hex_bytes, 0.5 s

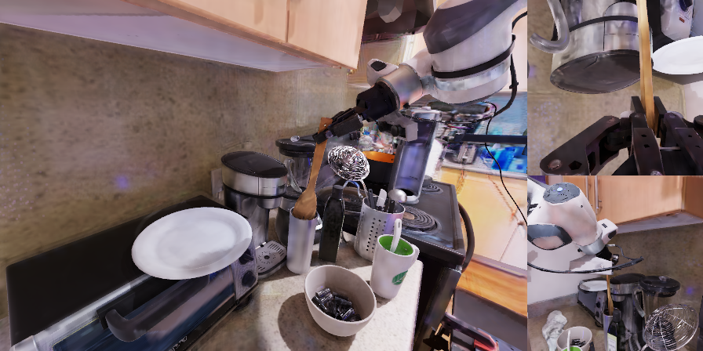R 137 85 515, -81 58 6, -6 2 -100, 10. Camera 486, 1 34 94, 100 -2 0

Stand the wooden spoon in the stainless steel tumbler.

9D8813950800800800FF8
